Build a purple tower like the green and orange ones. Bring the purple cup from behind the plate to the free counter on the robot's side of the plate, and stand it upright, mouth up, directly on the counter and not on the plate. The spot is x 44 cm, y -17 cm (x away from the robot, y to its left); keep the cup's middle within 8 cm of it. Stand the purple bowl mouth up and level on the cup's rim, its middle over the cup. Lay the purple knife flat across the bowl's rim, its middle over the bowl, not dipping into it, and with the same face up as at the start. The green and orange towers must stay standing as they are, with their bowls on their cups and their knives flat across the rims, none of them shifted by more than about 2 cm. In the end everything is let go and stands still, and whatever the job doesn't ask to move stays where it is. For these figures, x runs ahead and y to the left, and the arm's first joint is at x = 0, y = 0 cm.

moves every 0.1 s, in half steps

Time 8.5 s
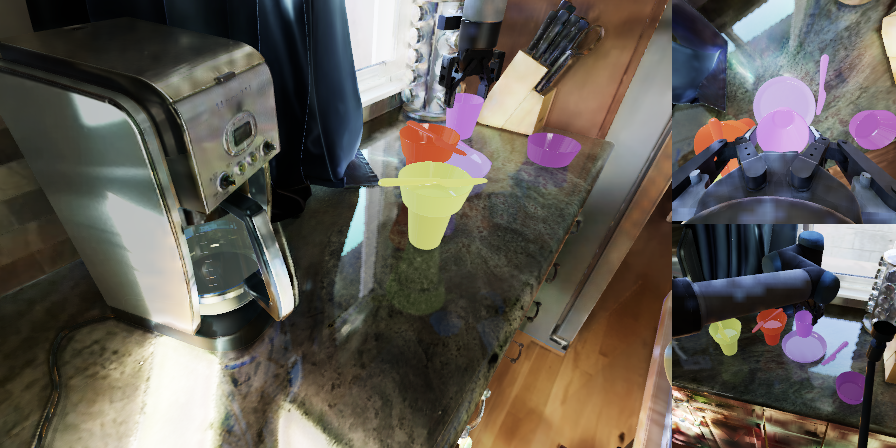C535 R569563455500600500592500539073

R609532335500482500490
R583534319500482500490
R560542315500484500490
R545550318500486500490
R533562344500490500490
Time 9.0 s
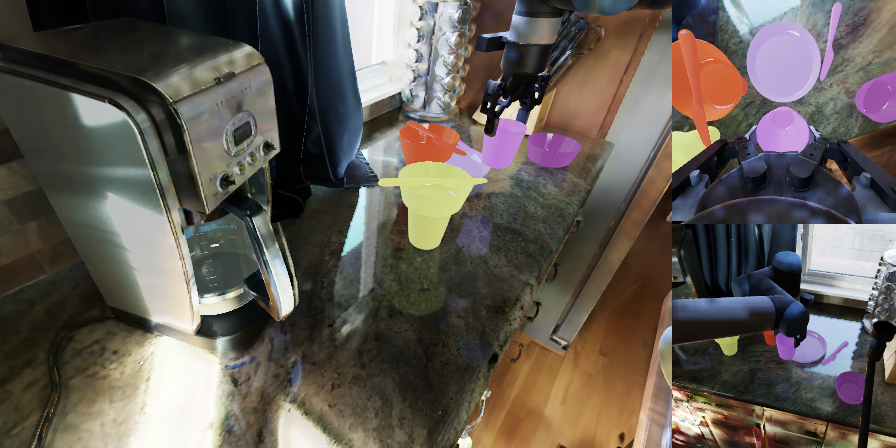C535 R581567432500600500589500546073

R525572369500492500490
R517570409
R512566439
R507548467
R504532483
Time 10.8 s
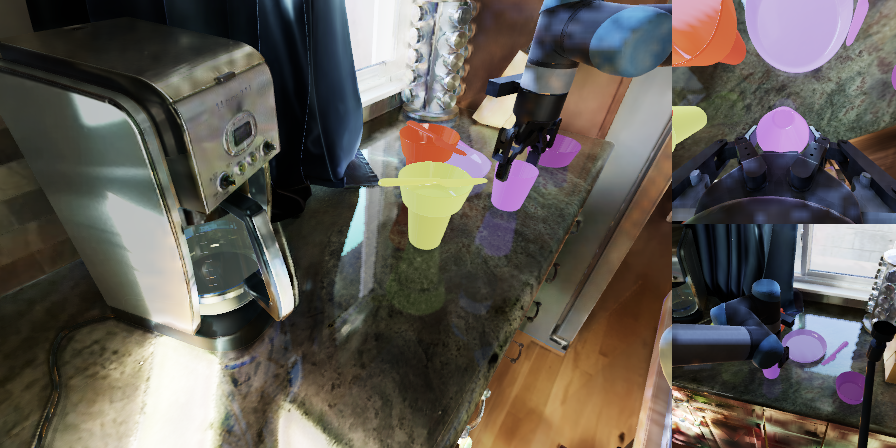C535 R584582415500600500587500550073

R500516500
R500512500
R500508500
R500506500
R500504500500500500514
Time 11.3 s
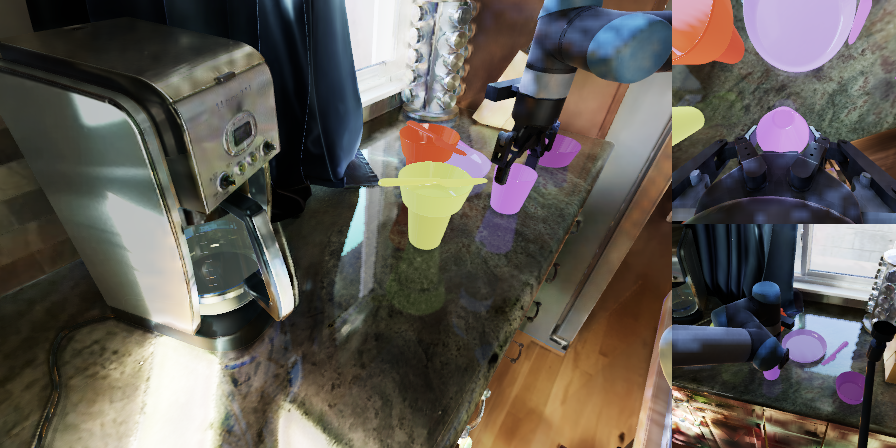C535 R584584415500600500587500550073

R498504499500500500512
R498502499500500500512
R498502499500500500512
R500500500500500500512
hold
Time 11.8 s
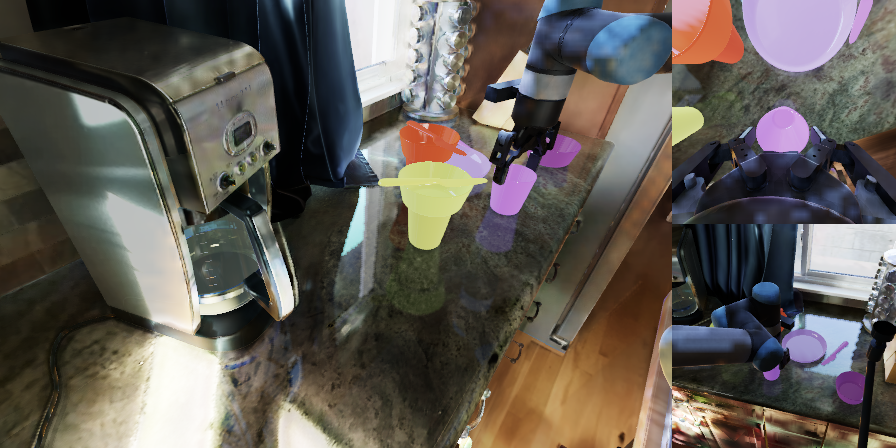C535 R584584415500600500587500549085

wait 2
R500486500
R500474500
R503450505
R507426514
R531432547504500495500
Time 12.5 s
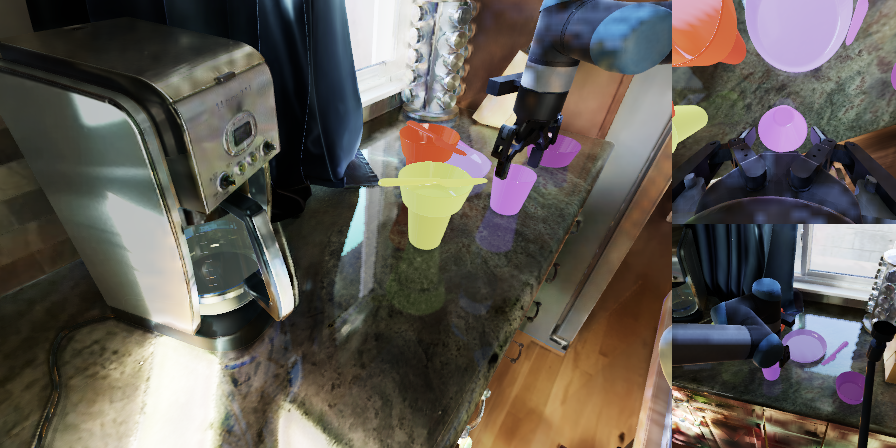C535 R584580415500600500587500549085

R553444579505500491500
R579466617510500485460
R599484647512500479460
R613498667515500476460
R621506679516500472490
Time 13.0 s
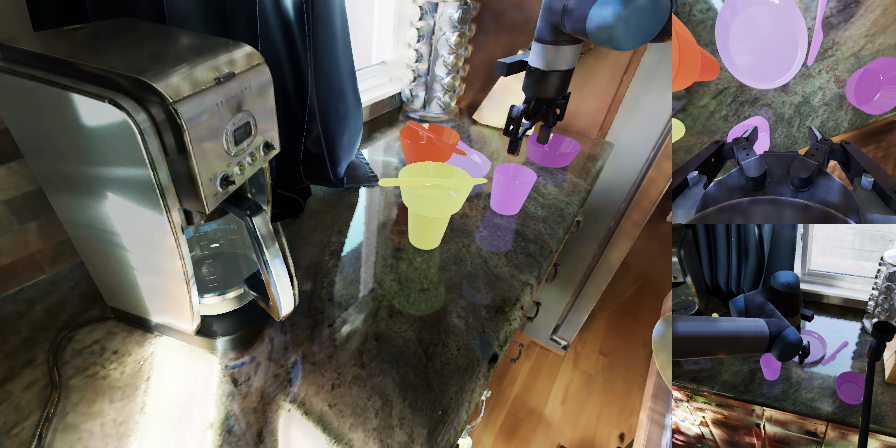C535 R595576432508600504587491549070

R619510675515500473460
R616514667514500475472
R601518646511500481487
R590520626510500485489
R570522596506500490492
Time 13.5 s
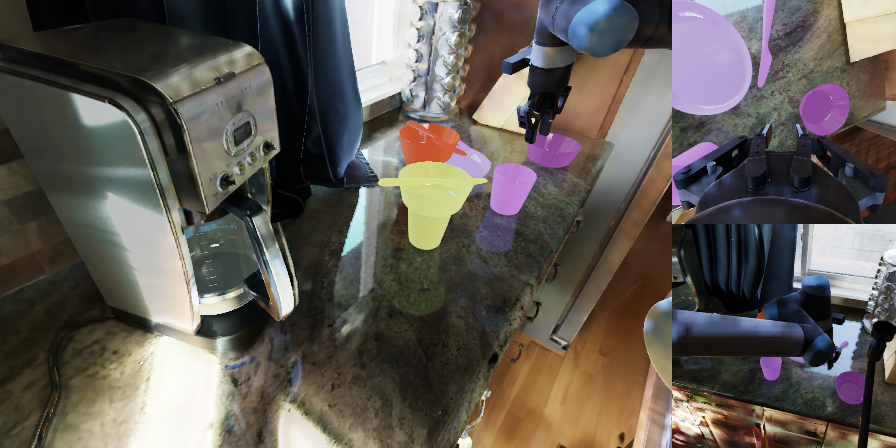C535 R611579455519598510585478548035

R554524572505500494500
R535518548
R522512529
R513506519
R508500512
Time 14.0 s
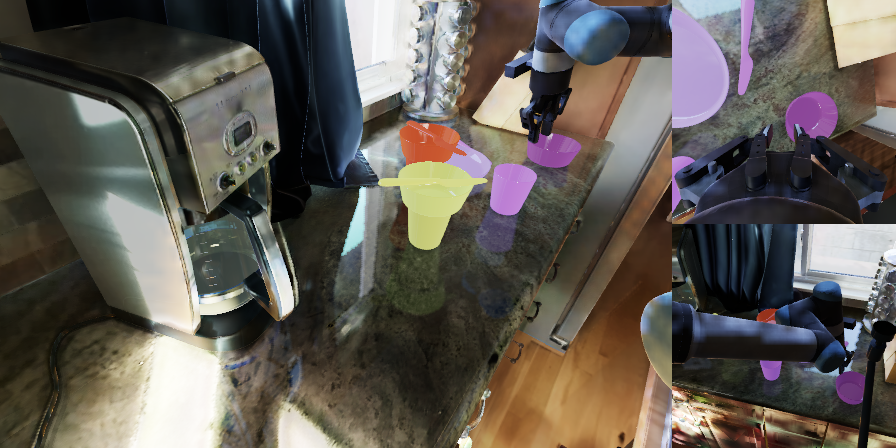C535 R616582461521597512584476548034

R505498507
R503496505
R503496505
R502496504
hold
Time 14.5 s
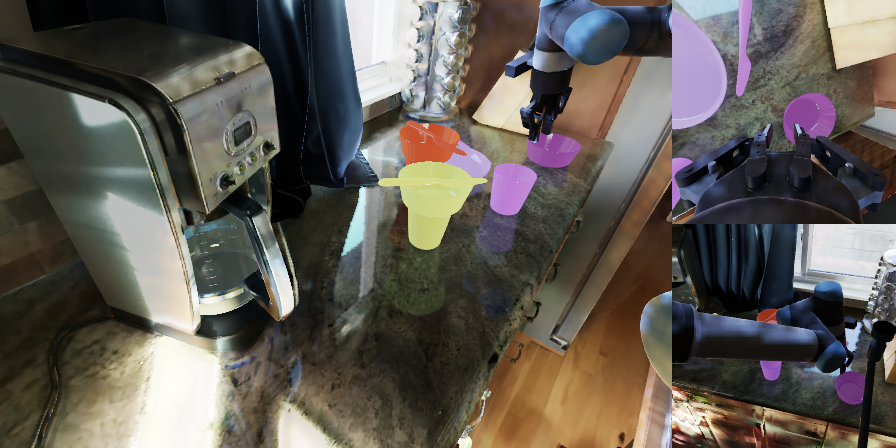C535 R617582462521597512584475548034

hold
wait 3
R501512498
R506522500
R509536502
R510548503
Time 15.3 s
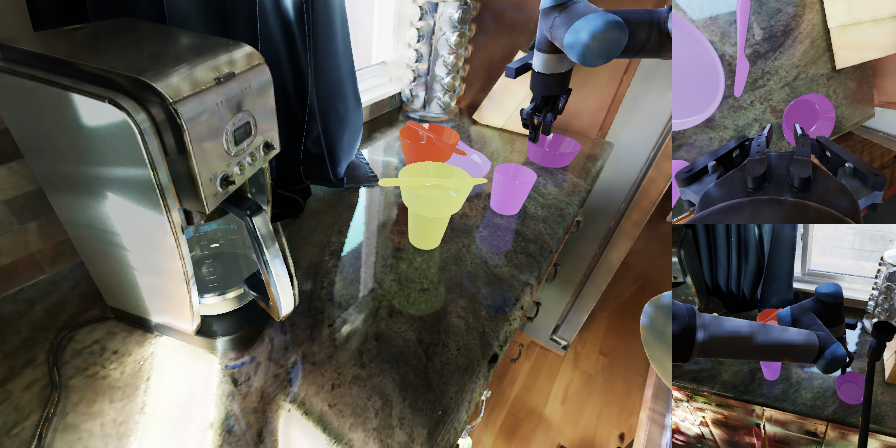C535 R617583463521597513584475548034

R510554503
R510556503
R510550501
R510546501
R507538501
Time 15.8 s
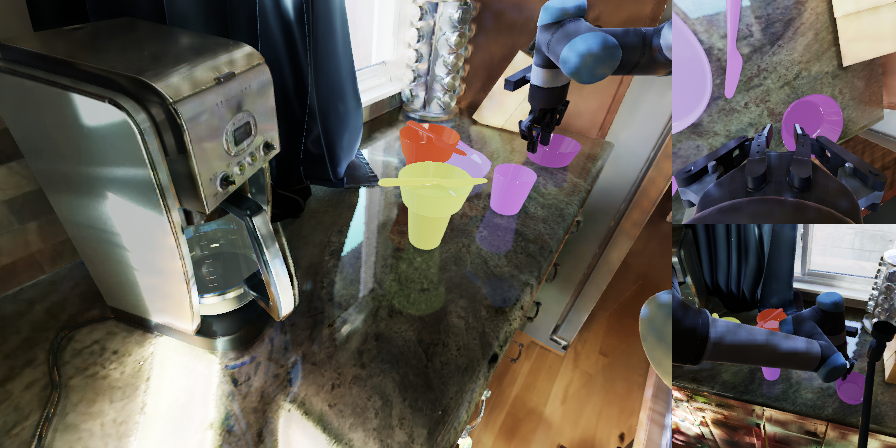C535 R619590464521597513584475548034

R506530500
R504524498
R503518497
R500514497
R500510497
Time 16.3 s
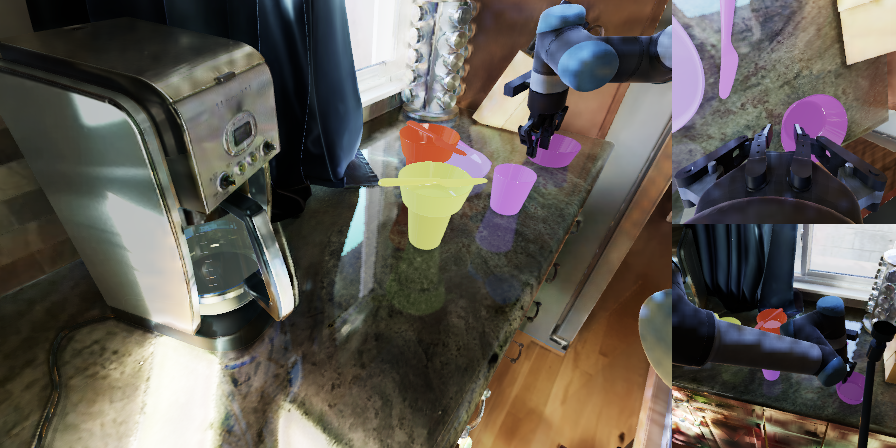C535 R620593464522597513584475548034

R498508496
R498506496
R498506496
R498504496
R500504497
hold
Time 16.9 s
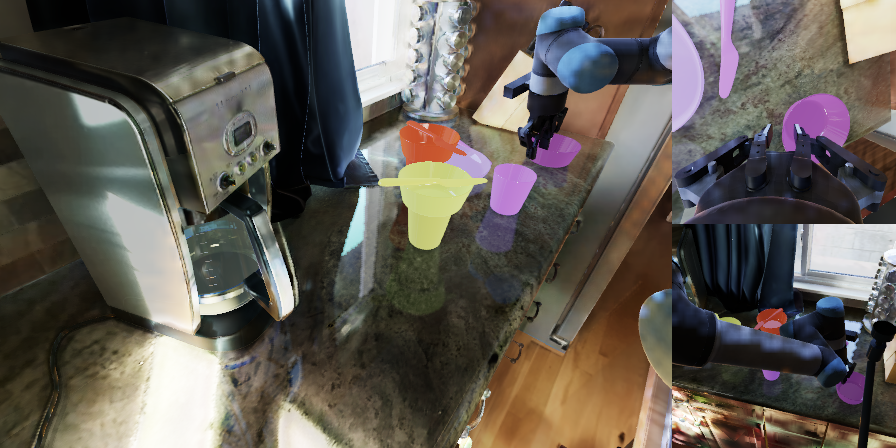C535 R619594464521597512584475548034

hold
hold
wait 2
R500498500500500500466
R500498500500500500466
R500498500500500500466
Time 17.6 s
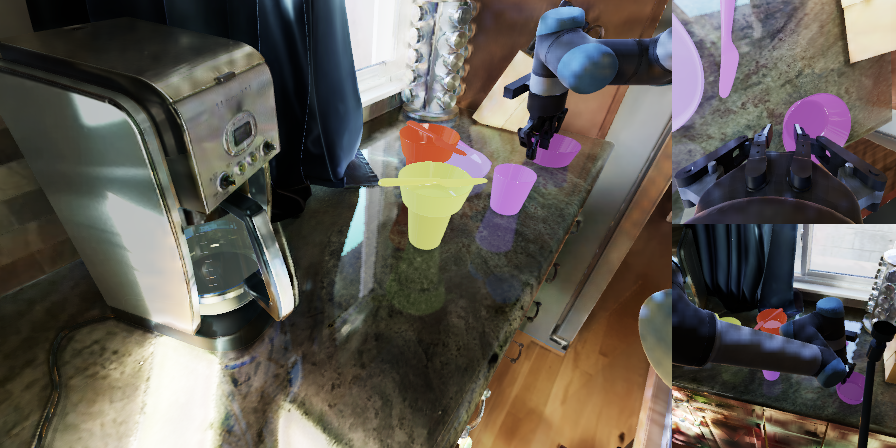C535 R619594464521597512584476548030

hold
R500498500500500500473
R500498500500500500489
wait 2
R500486500
R500472500
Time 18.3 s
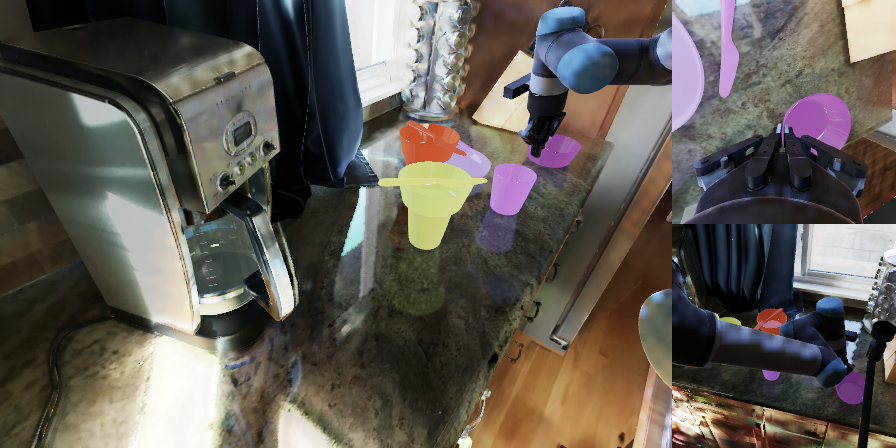C535 R619594463521597512584476548003

R495448496
R489428491
R469414466501498498497
R449406443
R426404414501494498497
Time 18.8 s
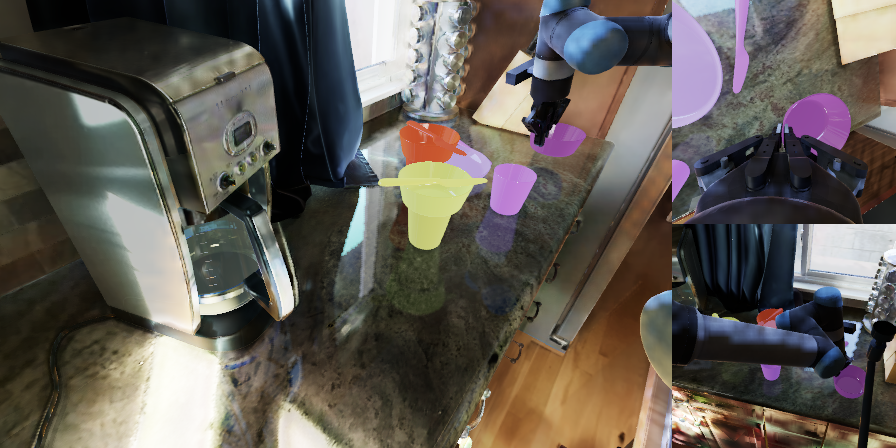C535 R618585461521597512584476548003

R408404393503492500497
R396408375502490501497
R388414366500488500497
R385422358500488500497
R380428354500488500497
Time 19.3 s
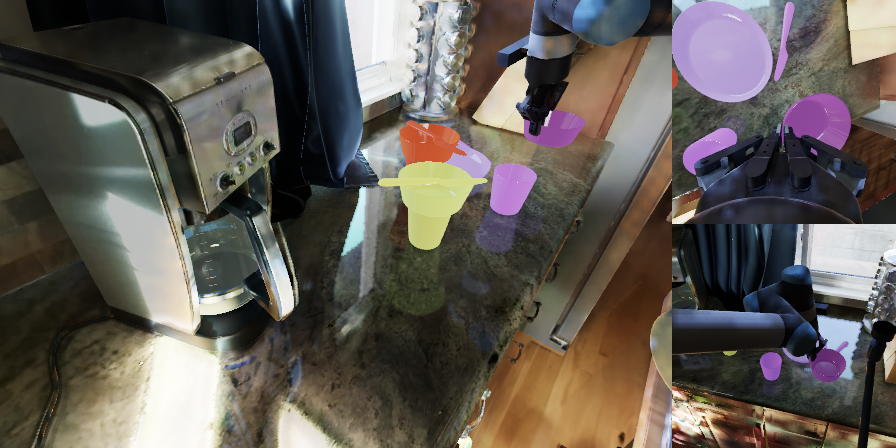C535 R602570442521597513582476553003

R378442350500488500497
R375452347500488500497
R378470350500490500497
R383484353500490500497
R397498371501492498497
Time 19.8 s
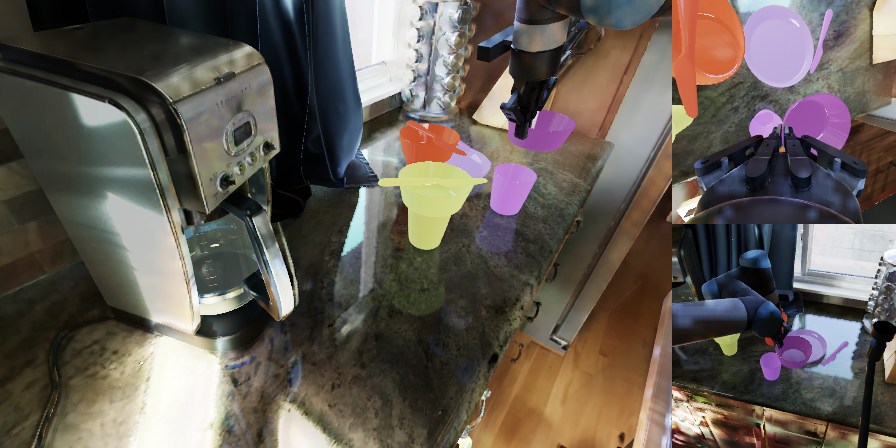C535 R584564421520597514578476557003

R410506384
R430516412
R449524433
R467520456
R481516473
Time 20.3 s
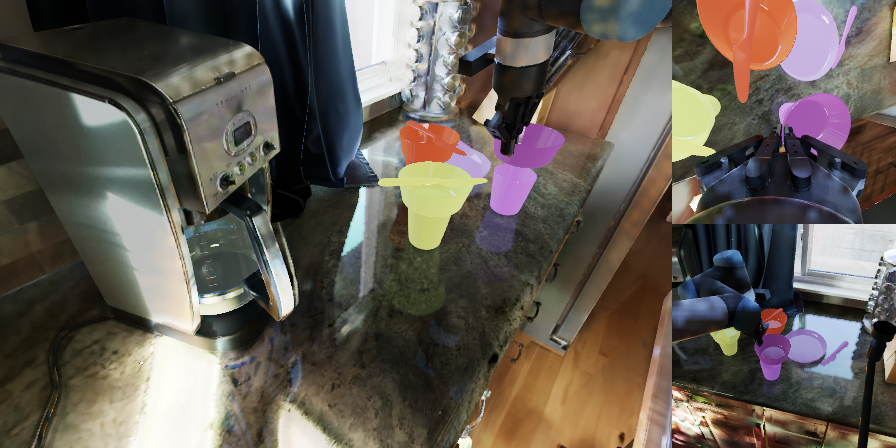C535 R574566408520597514577475559003

R489510485
R494504492
R495502496
R497500497
hold
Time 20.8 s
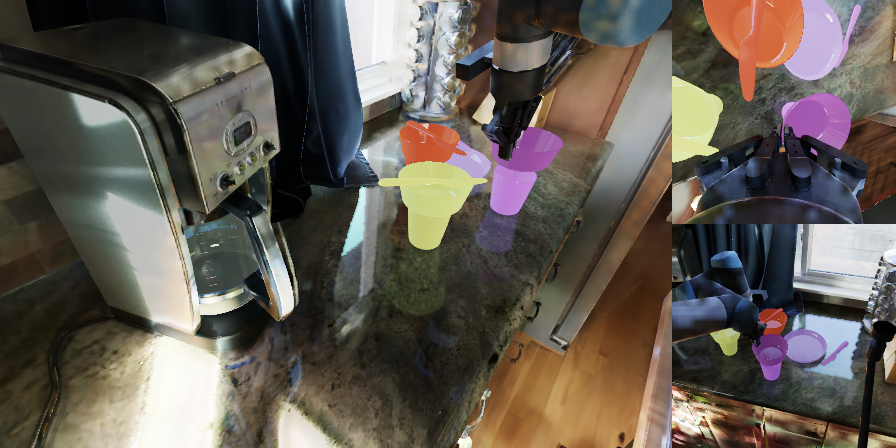C535 R573567407520597515577475559003

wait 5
R500510500
R500520500
R500528500
R502534501
R502532501
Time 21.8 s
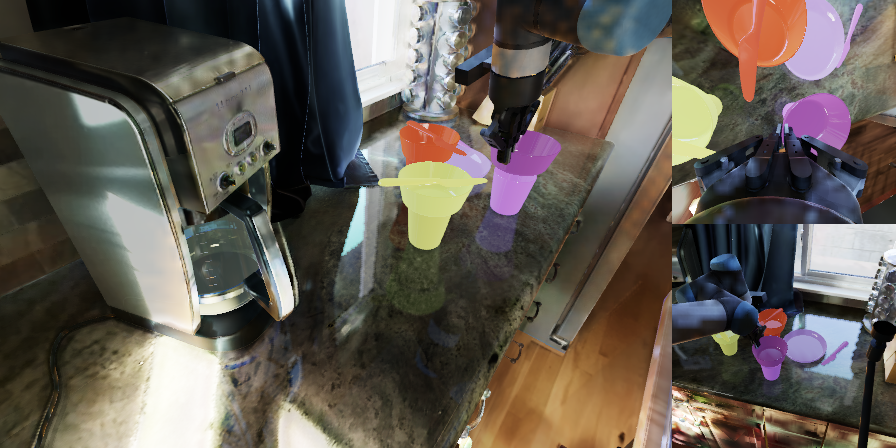C535 R573569407520597515577475558003

R502528501
R500520500
R500516500
R500512500
R502508501
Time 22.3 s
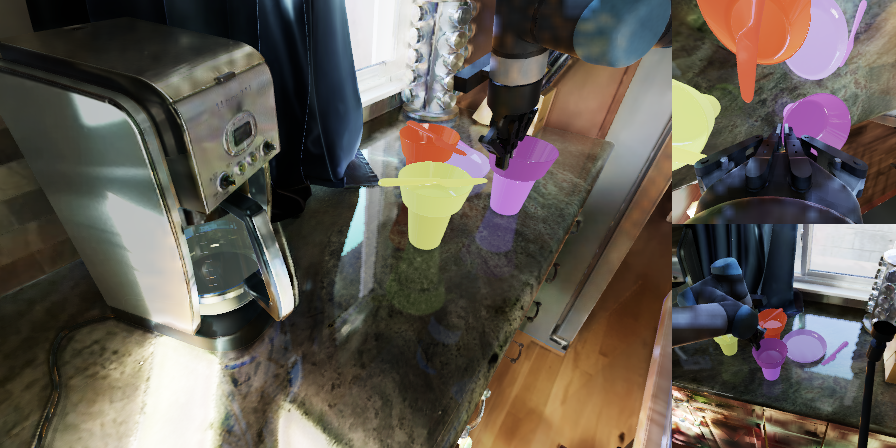C535 R573571407520597515577475558003

R502508501499500502531
R502506501499500502531
R500506500499500502531
R502504501500500500531
R500502500500500500526
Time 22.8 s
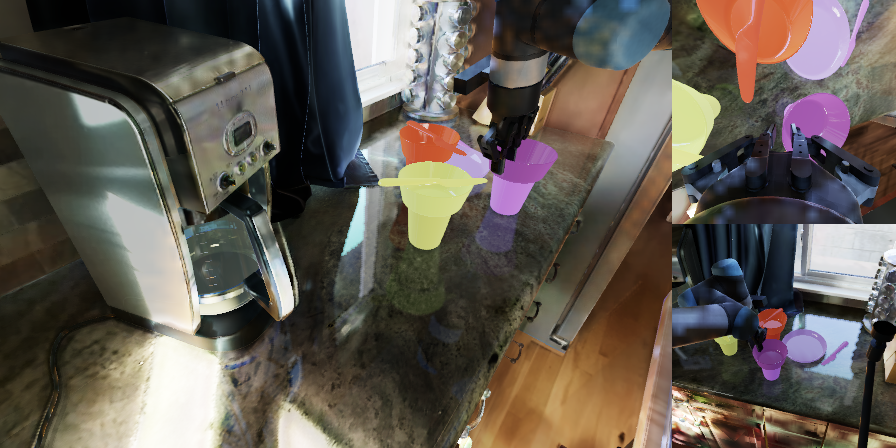C535 R573572407519597515577475559029

R502500501500500500510
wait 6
R497486497
R495474496
R491446495
R487422494
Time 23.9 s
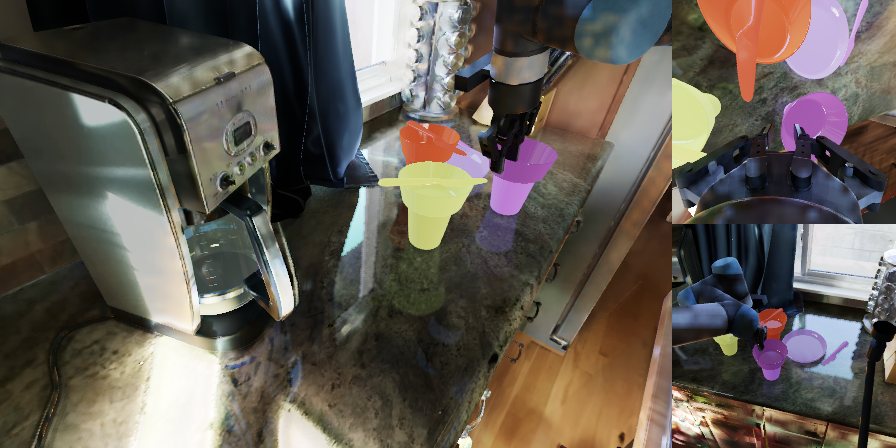C535 R573570406520597514577476559034

R488404521499502502500
R490392549499504504500
R501420601498508506500
R512450647497512510500
R522486681494516513500
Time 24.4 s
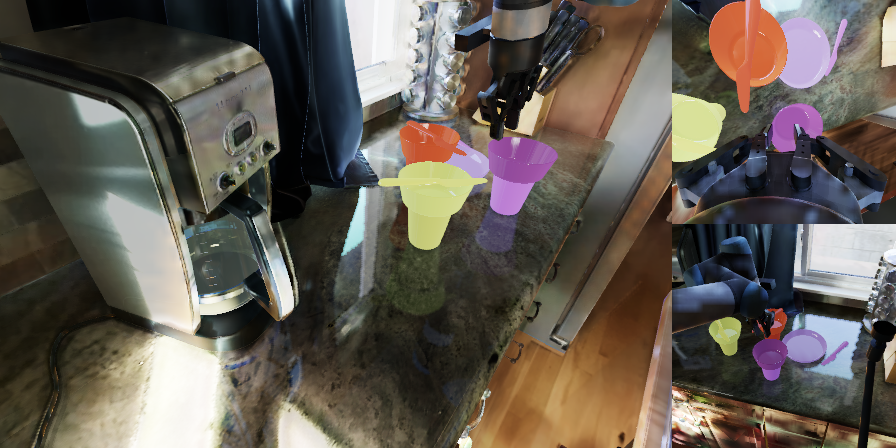C535 R572558416518598513579478557034

R528512702493518515500
R532534713491520516500
R533548717490522518500
R533562717490522518500
R533572714490522518500
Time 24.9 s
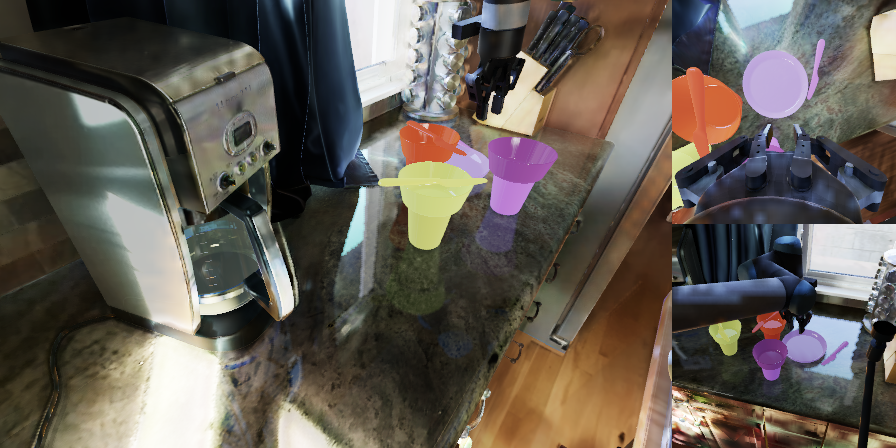C535 R576563447511599506586488549034

R534586710490522518500
R532596706490520518500
R530600691493518515500
R529602676494516513500
R525594650497512510500
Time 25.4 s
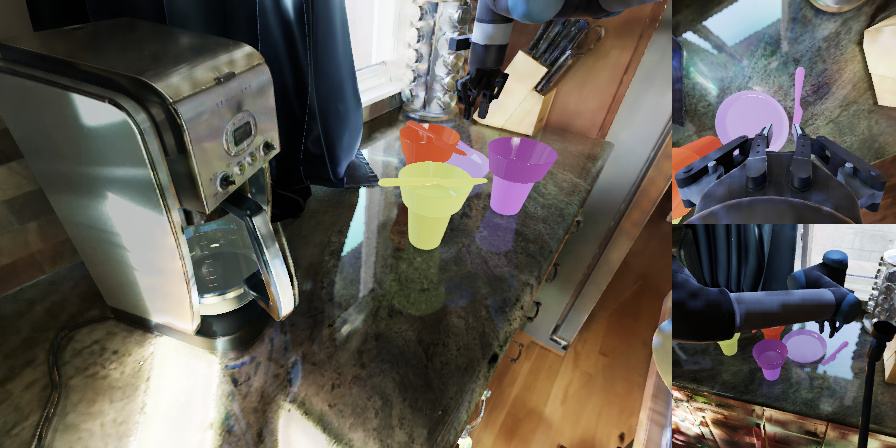C535 R581576476503600501591497540034

R520588627496510507500
R516576595498506506500
R511564570
R506546545
R502528528
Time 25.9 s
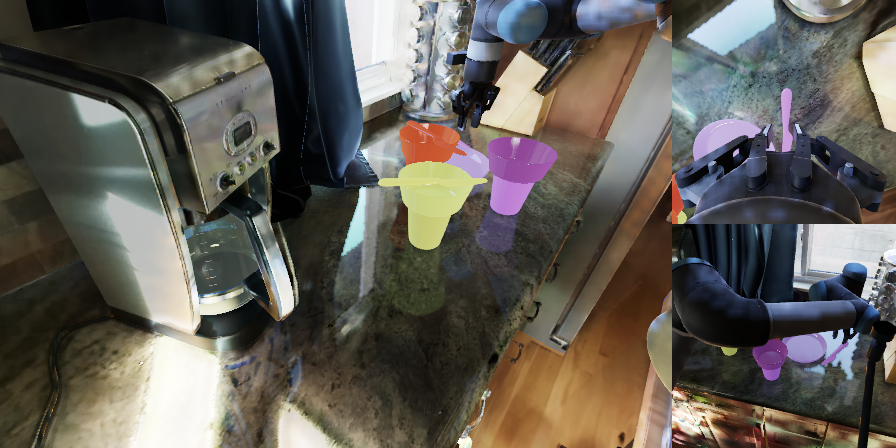C535 R583587490500600500593500537034

R501516517
R499508510
R500504506
R499502504
hold
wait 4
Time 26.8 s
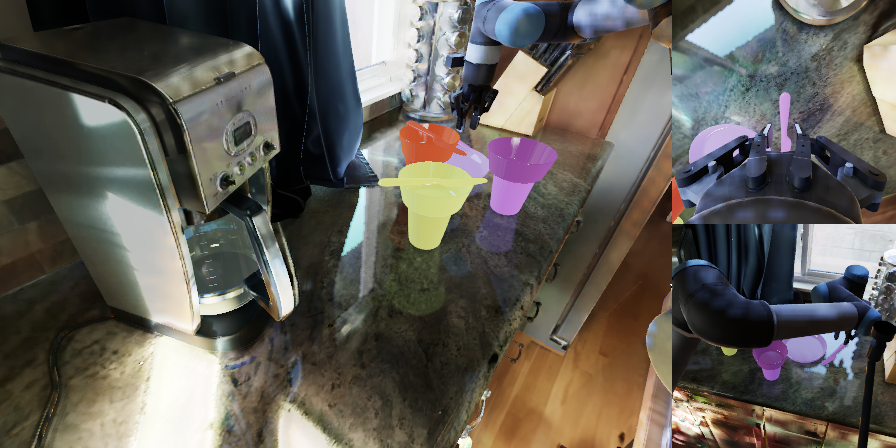C535 R583589491500600500593500537034

hold
R500512500
R500524500
R500540500
R500554500
R498556499
R500556497
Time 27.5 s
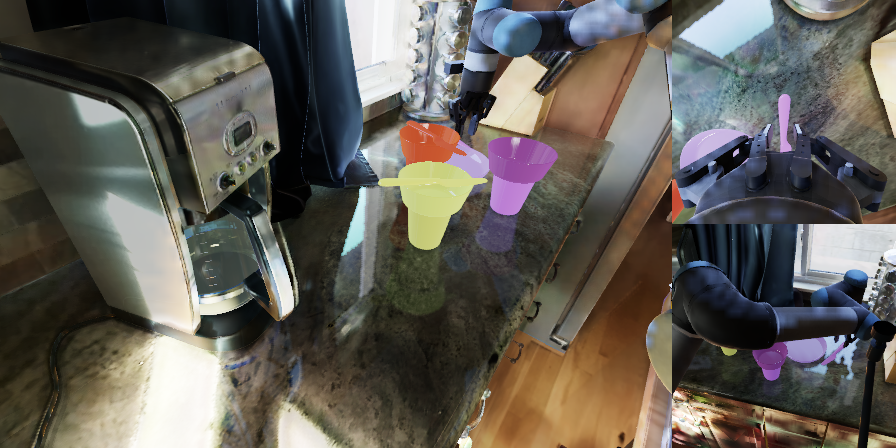C535 R583594492500600500593500537034

R500548497
R501540496
R501530496
R500522494
R500514494
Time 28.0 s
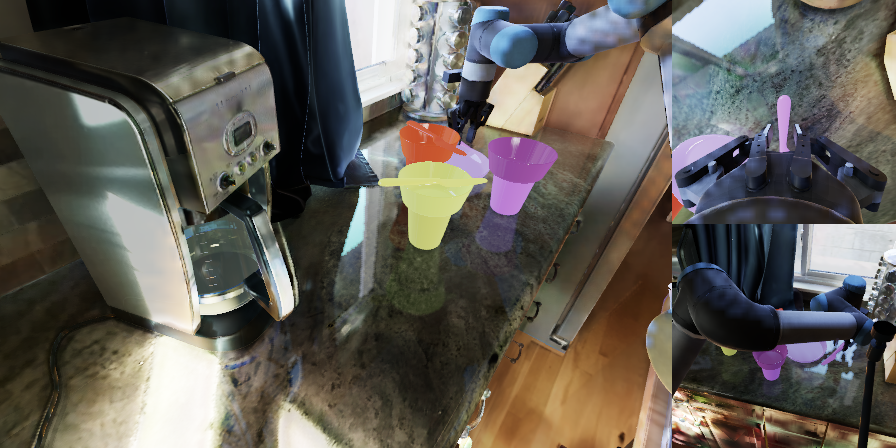C535 R583599492500600500593500537034

R500510494
R501508496
R501506496
R501506496
R500504497
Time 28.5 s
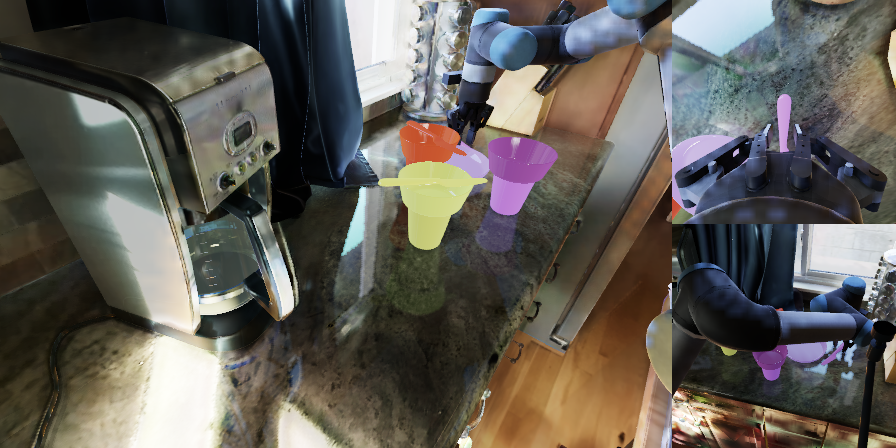C535 R583600492500600500593500537034

hold
hold
hold
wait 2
R500498500500500500466
R500498500500500500466
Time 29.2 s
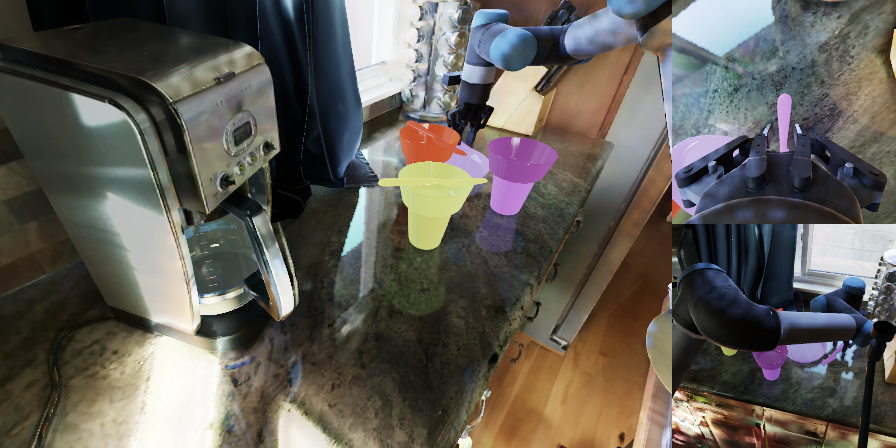C535 R583600492500600500593500537034

R500498500500500500466
hold
R500498500501500498473
R500498500501500498485
R500498500501500498485
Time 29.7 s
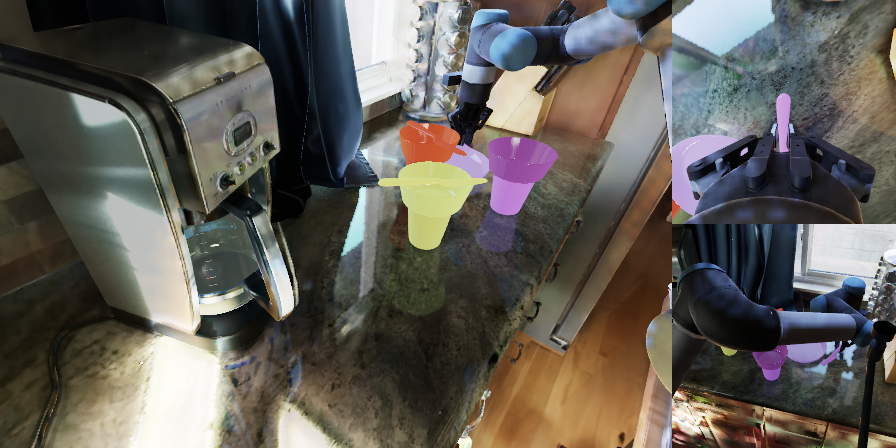C535 R584600492500600500593500537016

R500500500500500500485
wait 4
R498486499
R498474499
R500448500
R499422502
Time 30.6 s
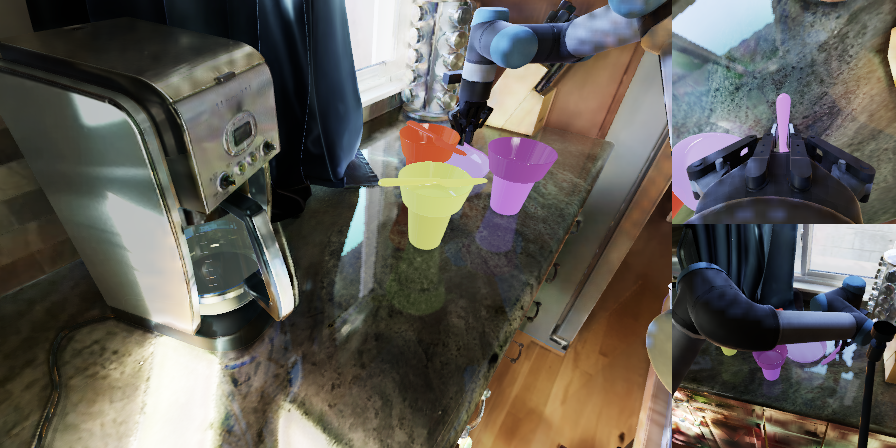C535 R584598491500600499593500537016

R498390496
R498364490
R497342469
R496328449
R495334417
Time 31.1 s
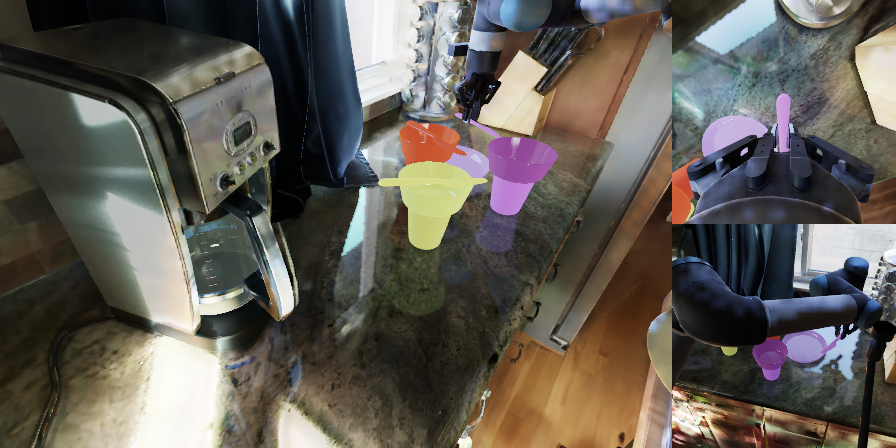C535 R583579488500600499593501537016

R494342390
R492366362
R491386340
R490412323
R490432313
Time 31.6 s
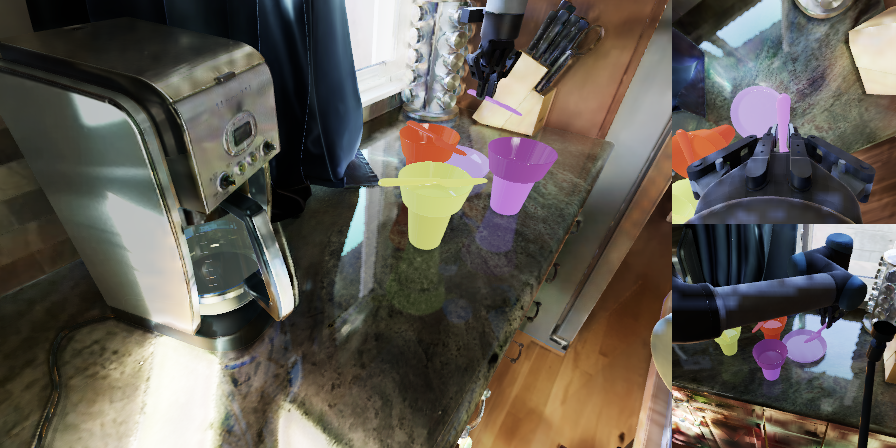C535 R582560468500600499593500537016

R490454305
R490472302
R490490308
R490504313
R492516336
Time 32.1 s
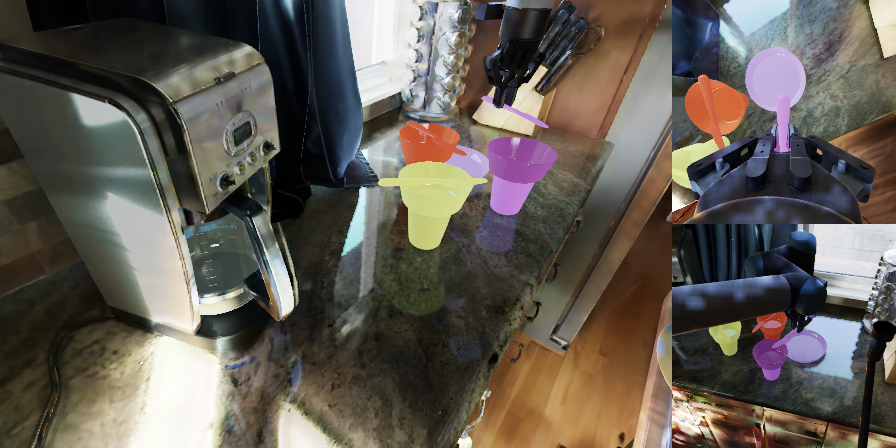C535 R581556441500600499593500537016

R494524356
R495528391
R496532421
R497524451
R498516472
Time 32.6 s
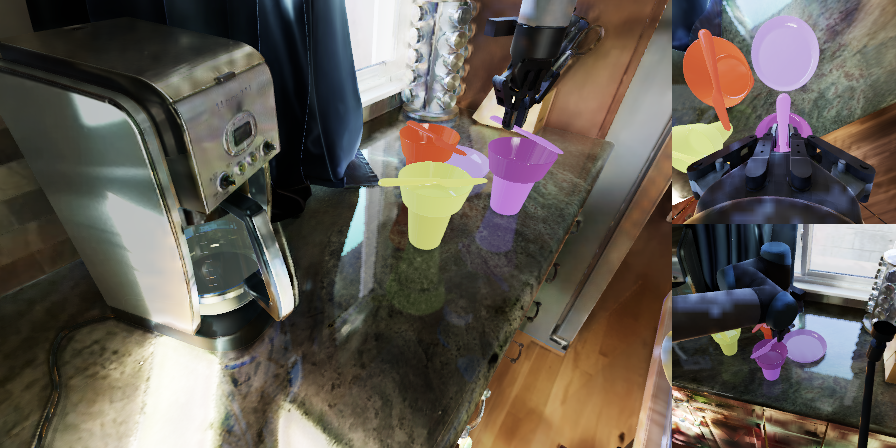C535 R580560423500600499593500537016

R499508486
R498504493
hold
hold
hold
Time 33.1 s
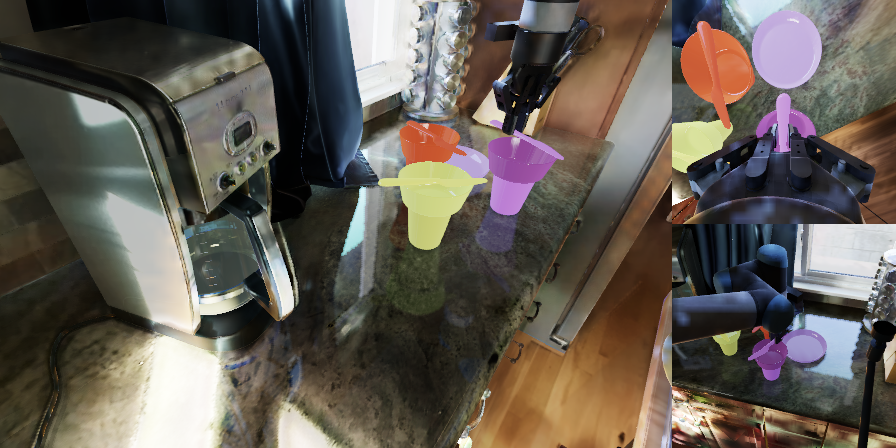C535 R580561421500600500593500537016

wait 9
R503510500
R503520500
R503528500
R504534498
R504532498
